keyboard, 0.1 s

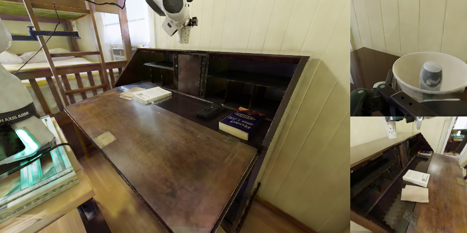R 52 -68 936, 17 14 98, 99 0 -17, 84. Camera 305, 0 48 88, 100 1 0

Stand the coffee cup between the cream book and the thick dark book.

> a5 r1 s14
